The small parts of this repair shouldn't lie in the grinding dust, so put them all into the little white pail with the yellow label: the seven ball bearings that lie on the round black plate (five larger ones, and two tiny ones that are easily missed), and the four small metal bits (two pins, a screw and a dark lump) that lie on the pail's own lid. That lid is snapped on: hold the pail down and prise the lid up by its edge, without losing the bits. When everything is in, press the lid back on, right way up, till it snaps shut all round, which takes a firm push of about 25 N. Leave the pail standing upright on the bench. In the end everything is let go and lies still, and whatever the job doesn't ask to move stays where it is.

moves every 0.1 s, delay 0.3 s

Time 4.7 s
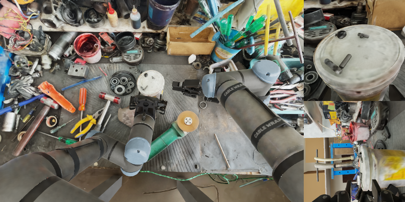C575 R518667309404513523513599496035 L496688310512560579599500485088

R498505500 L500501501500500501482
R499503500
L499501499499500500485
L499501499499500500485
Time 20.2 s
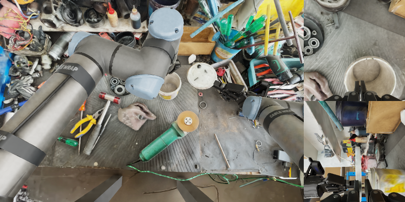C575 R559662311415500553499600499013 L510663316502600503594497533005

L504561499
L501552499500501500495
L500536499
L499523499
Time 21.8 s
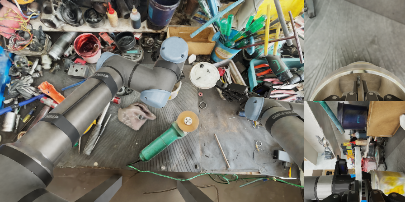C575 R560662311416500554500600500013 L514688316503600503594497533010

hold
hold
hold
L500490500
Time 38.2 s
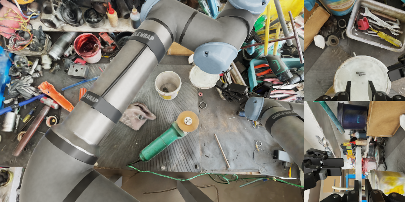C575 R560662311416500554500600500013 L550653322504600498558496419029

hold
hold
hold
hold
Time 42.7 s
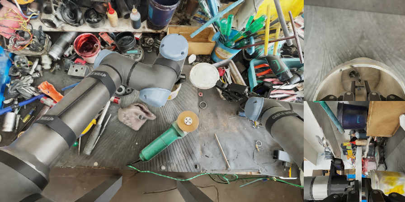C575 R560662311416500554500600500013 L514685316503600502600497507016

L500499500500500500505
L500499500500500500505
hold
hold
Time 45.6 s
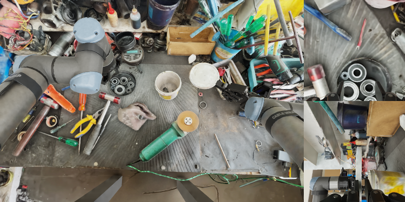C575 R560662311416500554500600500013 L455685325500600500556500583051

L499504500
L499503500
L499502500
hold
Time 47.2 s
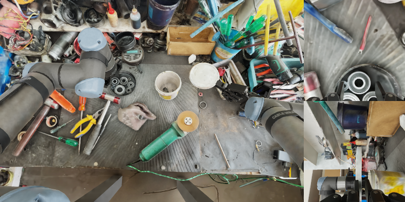C575 R560662311416500554500600500013 L454694325500600500555500583051

L500505500
L500503500
L500501500500500500460
L500500500500500500460
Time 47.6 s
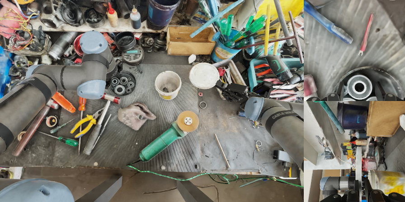C575 R560662311416500554500600500013 L454696325500600500555500583051

L500500500500500500460
hold
L500500500499500500460
L500500499499500500460
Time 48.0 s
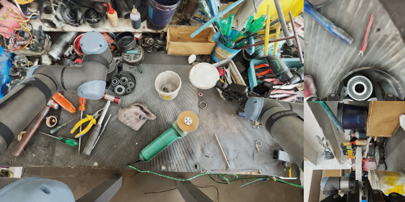C575 R560662311416500554500600500013 L454697325500600500555500583041

L500489499499500500460
L500477500
L500451500500501500490
L501426502
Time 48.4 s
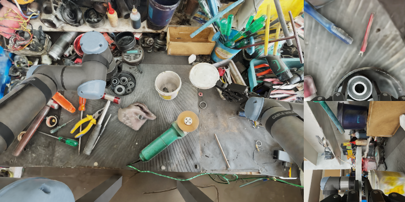C575 R560662311416500554500600500013 L454697325500600500555500583040

L503407502501502500490
L506394501
L528400497502505500490
L549410493502508500490
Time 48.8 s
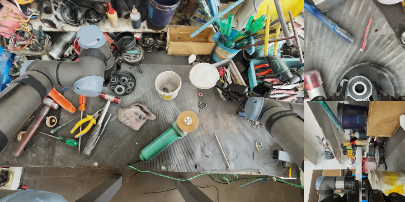C575 R560662311416500554500600500013 L454685325500600499556501583040

L574435488502511500490
L592457485503513500490
L604474483503514500490
L610485482503514500490
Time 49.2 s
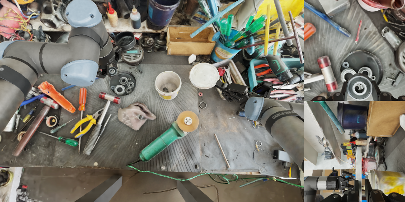C575 R560662311416500554500600500013 L461663324500600500560500580040

L613497482502514500490
L614504482502514500490
L600529485502513500490
L585551488501511500490
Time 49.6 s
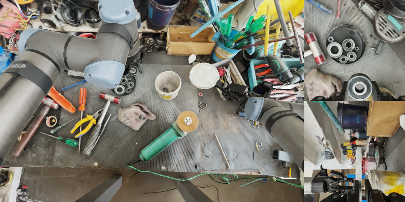C575 R560662311416500554500600500013 L489657319500600502569498572040

L559567492501508499490
L537575496501505499490
L521567498501503499490
L511557499
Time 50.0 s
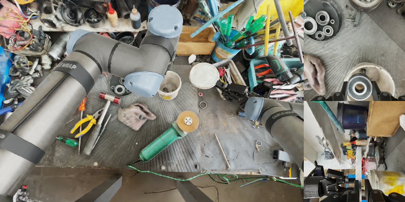C575 R560662311416500554500600500013 L510667316501600503576498565040

L506538499
L503523500
L502512500
L502506500
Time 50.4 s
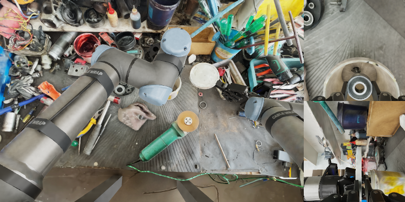C575 R560662311416500554500600500013 L514681316501600503577497564040

L502503500500500500514
L501501499500500500506
L501500499500500500506
L501499500500500500506
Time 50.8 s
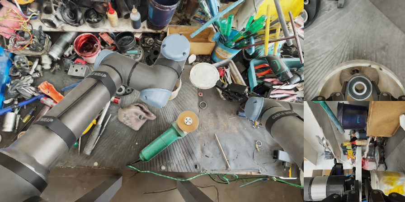C575 R560662311416500554500600500013 L514684316501600503577497564040

L501499500500500500505
hold
hold
hold
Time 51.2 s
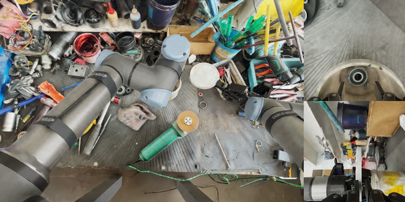C575 R560662311416500554500600500013 L514684316501600503577497564046

hold
hold
L499489500
L499479499500501500500
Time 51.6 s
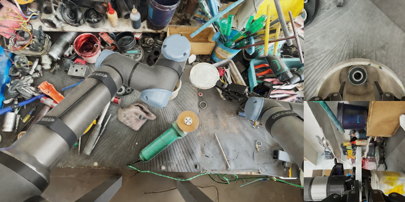C575 R560662311416500554500600500013 L514684316501600503577497564046

L491457500500504500504
L484436502500506500500
L459438507500512501500
L437445512499516501500
L416462517499520501500
L403477520499521501500
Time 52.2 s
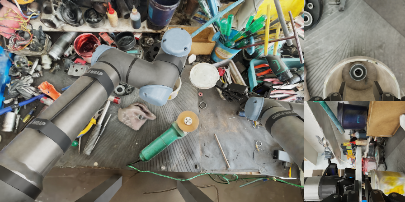C575 R560662311416500554500600500013 L512673316501600503579498561049

L395490521498522501500
L392498522498522501500
L403522519498519501500
L415543516499517501500
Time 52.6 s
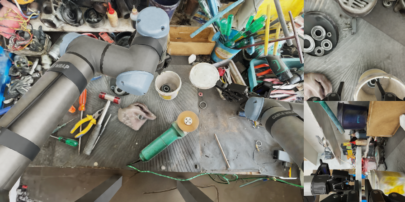C575 R560662311416500554500600500013 L492665320501600502588499547050

L440559511499512500500
L461570507500508500500
L478564503500505500500
L489554501
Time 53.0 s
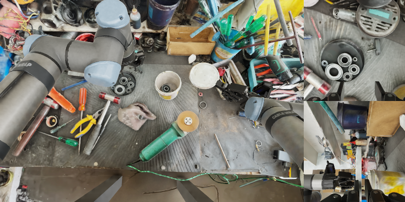C575 R560662311416500554500600500013 L470670325500600500595500532050

L494537499
L497523499
L498513499
L498507499
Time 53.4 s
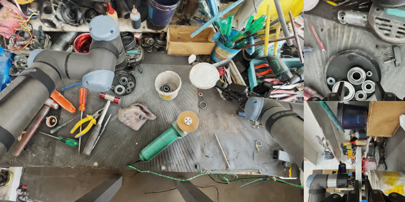C575 R560662311416500554500600500013 L465685326500600500596500529050

L498504499
L499503499
L499502499
hold
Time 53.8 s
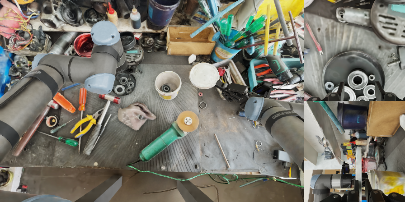C575 R560662311416500554500600500013 L465687326500600500596500528050

hold
hold
hold
hold
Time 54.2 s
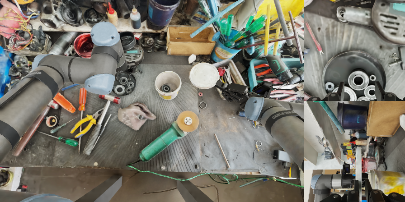C575 R560662311416500554500600500013 L464688326500600500596500528050

L500508500
L500516499
L500521499
L500524499
L500521500
L500517500
L500512500
L500508500
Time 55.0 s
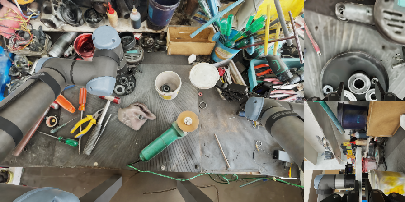C575 R560662311416500554500600500013 L464693326500600500596500528050

L500505500
L500503500
hold
hold
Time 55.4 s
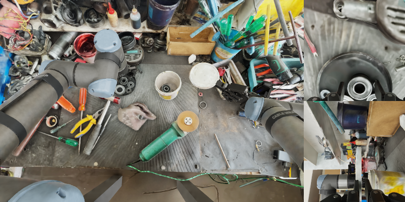C575 R560662311416500554500600500013 L464696326500600500596500528050

L500500500500500500460
L500500500499500500460
L500500500499500500460
hold
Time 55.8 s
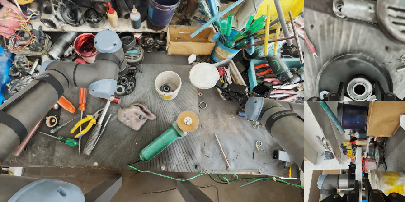C575 R560662311416500554500600500013 L464696326500600500596500528050

L501498498499500500460
L501495498499500500461
L501496498499500500461
L501496499500500500461
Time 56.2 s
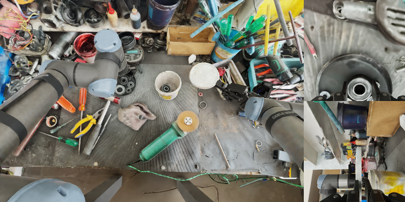C575 R560662311416500554500600500013 L464696326500600500596500528039

L501496500
L501496501
L501496501
L501496501
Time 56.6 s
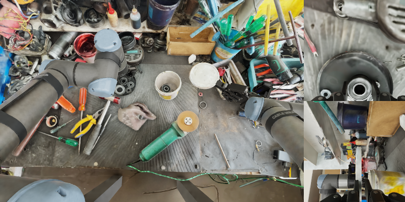C575 R560662311416500554500600500013 L464696326500600499596500528039

L501497501
L501498500
hold
hold
hold
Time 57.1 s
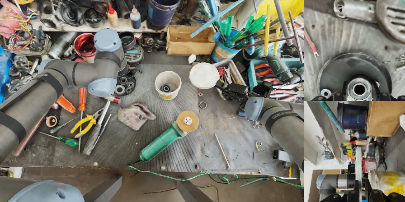C575 R560662311416500554500600500013 L464695326500600500596500528039

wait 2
L499489500
L499478500
L499452500
L499428501
L505410497
L511399493
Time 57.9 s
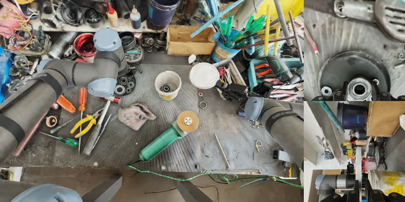C575 R560662311416500554500600500013 L465692325500600500596500528039

L532412477501499500490
L552428463501498499490
L573452457501497499490
L588471456501497499490
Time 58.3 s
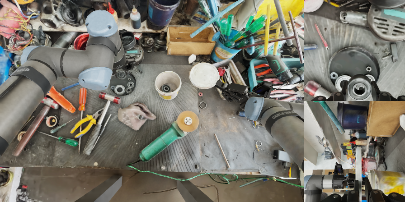C575 R560662311416500554500600500013 L466671325500600500596500528039

L599486471501497498490
L607494485502497498490
L601517499502497499490
L593540507
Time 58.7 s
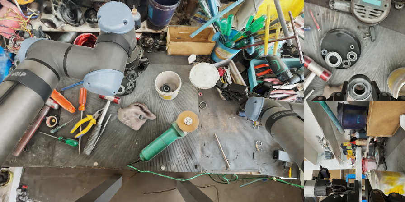C575 R560662311416500554500600500013 L484660315501600501595499531039

L569558509
L547570508
L527565506
L514556504
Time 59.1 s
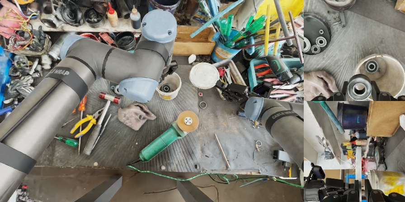C575 R560662311416500554500600500013 L508664314502600502594497533039

L506540501
L503525501
L501515500
L500508500
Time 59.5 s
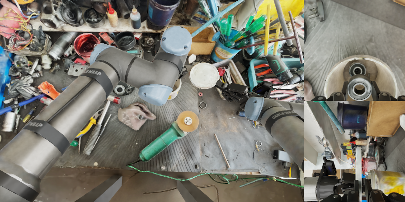C575 R560662311416500554500600500013 L514679315502600503594497533039

L500505500500500499514
L500503500500500499505
L500502500500500499505
L500502500500500500505
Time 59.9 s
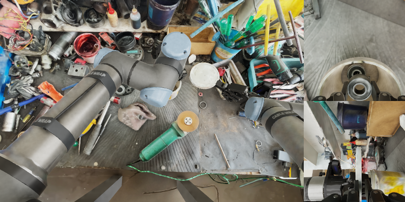C575 R560662311416500554500600500013 L514682316502600503594497533039

L499501500500500500505
hold
hold
hold
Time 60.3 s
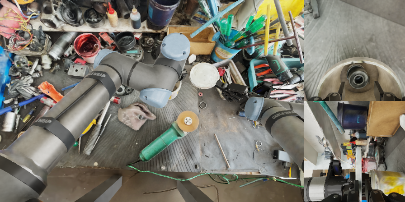C575 R560662311416500554500600500013 L515682315503600503594497533044

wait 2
L500489500
L500479500
L494457501499501500474
L488436503500502500474
L465437509499505501474
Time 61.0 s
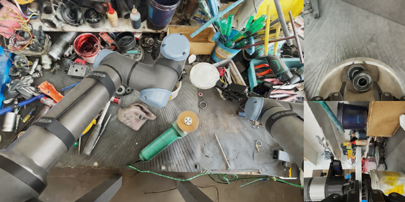C575 R560662311416500554500600500013 L514681315502600503594497533044

L445443515499508501490
L425460521499510501485
L412474526499511501500
L405489528499511501500
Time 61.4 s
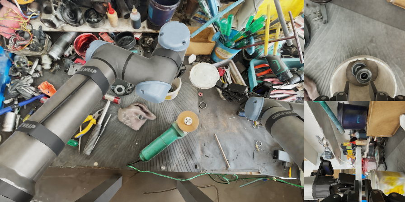C575 R560662311416500554500600500013 L509669316502600502595498531019

L401501528499511501500
L416527524499510501500
L431550519499508501500
L454563513500505501500
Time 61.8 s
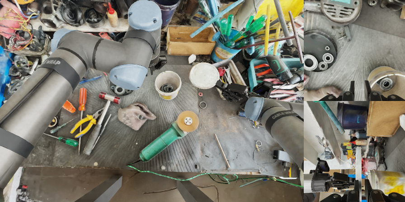C575 R560662311416500554500600500013 L488664323501600501598499522018

L472572507499503501500
L485563503
L493552501
L497535500
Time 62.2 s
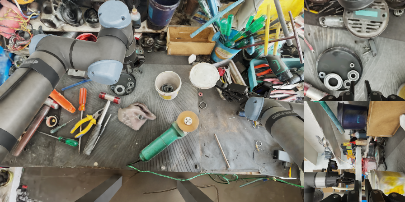C575 R560662311416500554500600500013 L473675328500600500599500516018

L499521500
L500512500
L500506500
L500503500
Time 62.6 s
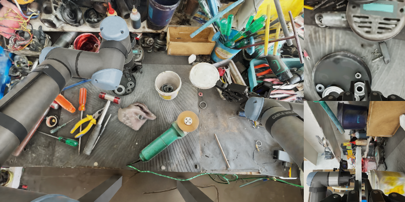C575 R560662311416500554500600500013 L471686328500600500599500515018

hold
hold
hold
hold
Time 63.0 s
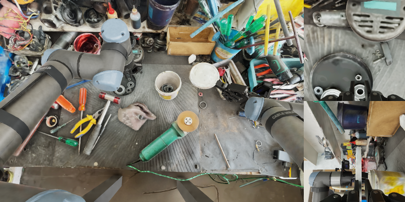C575 R560662311416500554500600500013 L471688328500600500599500515018

hold
L500509500502501500505
L500518499504501500505
L500525499504501500505
L500528500504500500505
L500524500
L500519500
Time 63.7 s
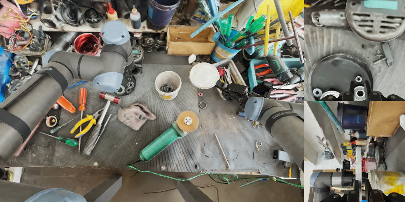C575 R560662311416500554500600500013 L471690328500600501599500515022

L501513500
L501508500
L501505500
L501502500
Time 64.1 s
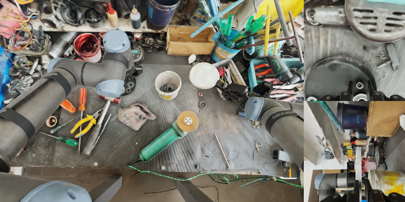C575 R560662311416500554500600500013 L471696328500600504599500515024

L501501499500500500476
L501500499500500500476
L501500499500500500476
hold
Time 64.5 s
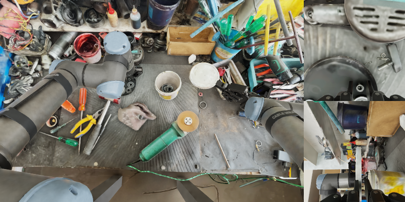C575 R560662311416500554500600500013 L471697328500600504599500515024

L500500500500500500488
L500500500500500500488
L500500500499500500488
L500489500
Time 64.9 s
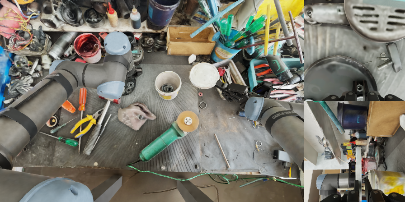C575 R560662311416500554500600500013 L471697328500600504599500515012

L500479499
L500454499
L500431500
L503412498501499500490
L506400497
L527408491501496499490
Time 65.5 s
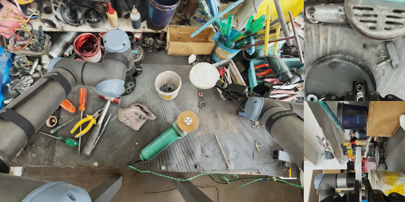C575 R560662311416500554500600500013 L471691327500600502599500515012

L547419486501493499490
L569443480500491498490
L586463476500489498490
L596481474500488498490
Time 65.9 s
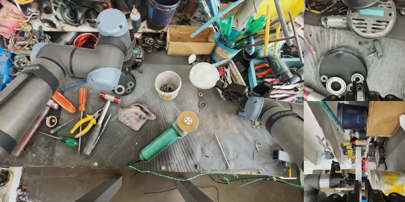C575 R560662311416500554500600500013 L474670326500600503599500517012

L602493473500488498490
L589523477500490498490
L576547482500492498490
L552563489500494499490
